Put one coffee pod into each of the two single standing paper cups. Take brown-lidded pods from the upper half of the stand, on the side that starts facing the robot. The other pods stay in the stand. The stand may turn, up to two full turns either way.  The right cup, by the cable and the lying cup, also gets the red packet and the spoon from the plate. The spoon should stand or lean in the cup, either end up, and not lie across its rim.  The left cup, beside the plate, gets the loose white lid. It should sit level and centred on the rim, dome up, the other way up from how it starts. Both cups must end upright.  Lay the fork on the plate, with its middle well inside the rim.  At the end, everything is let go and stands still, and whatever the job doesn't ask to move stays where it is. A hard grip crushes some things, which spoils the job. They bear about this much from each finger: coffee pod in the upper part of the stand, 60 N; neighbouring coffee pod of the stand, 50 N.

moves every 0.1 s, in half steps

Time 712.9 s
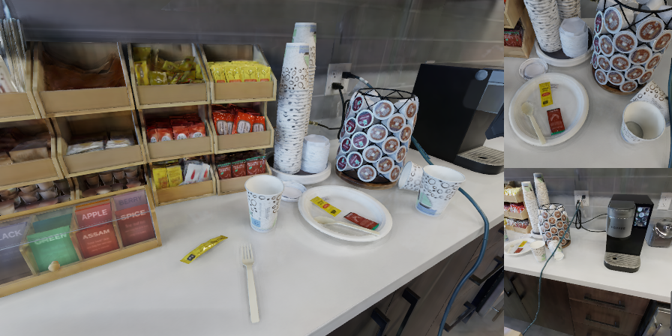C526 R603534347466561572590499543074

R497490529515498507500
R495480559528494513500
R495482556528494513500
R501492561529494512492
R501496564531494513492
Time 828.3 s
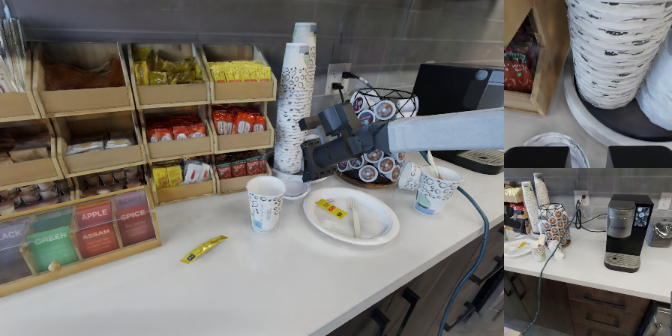C526 R538589400460559570586498551003

R501360490545476509500
R508372478550470506500
R526392454549466497500
R527390449552464497500
R508382472549470504500
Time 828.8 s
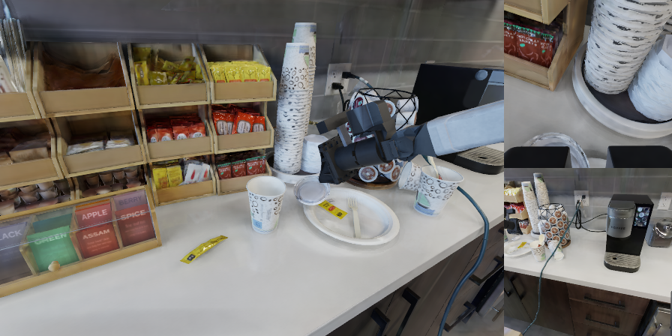C526 R548584390453553570576484563003

R508376472551470504500
R511376468554468504500
R513392466547474503500
R510396464547472500500
R505398463551472499500
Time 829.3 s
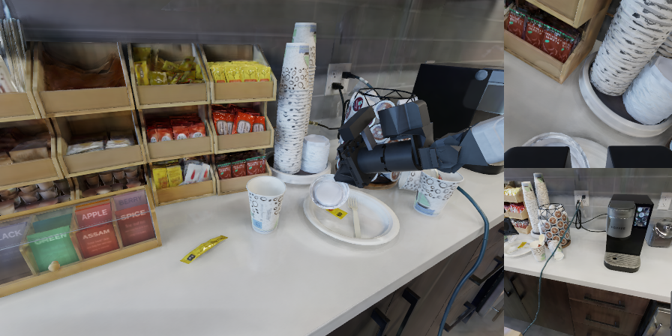C526 R554578383446545571564468569003

R503404453555468494500
R494406451556468492500
R477404459560468491500
R470406461562470492500
R460408466563470490500
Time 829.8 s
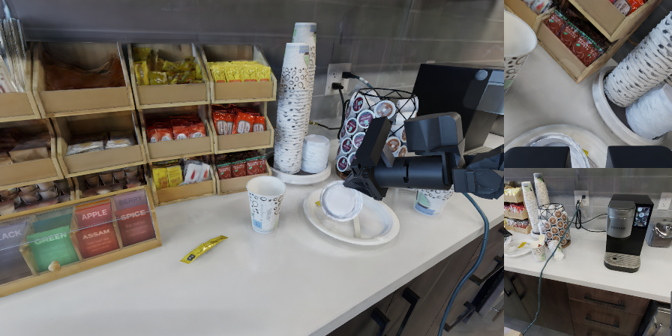C526 R555575373438538569545445571003

R459412468563474490500
R455412473563476490500
R455414473565478492500
R456418471563478490500
R459426471563480490500
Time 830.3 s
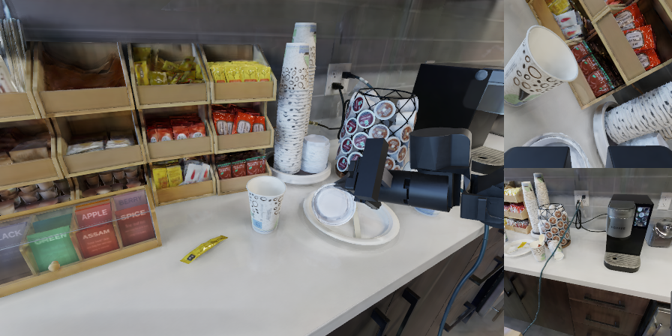C526 R546570367430528566524422558003

R459436471562482489500
R461444469560484488500
R460452466560484488500
R462452465560484488500
R462448465562486489500
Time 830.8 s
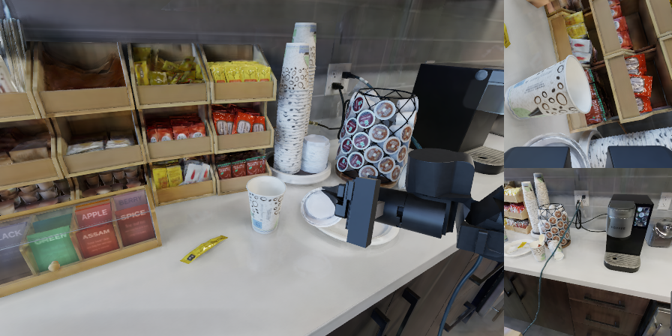C526 R539568362425520563507408538003

R462444465562486492500
R461448462560486494500
R461454459559486495500
R467474462551486499500
R476484467544488501500
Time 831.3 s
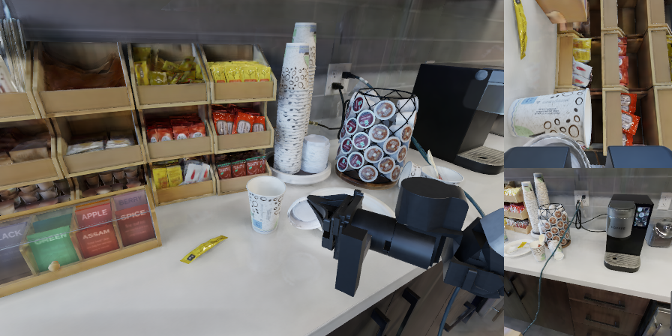C526 R529569355419511558492401508003

R482486472536490504500
R485480477530492507500
R488464480525492511500
R489460483521494512500
R490460484518494513500
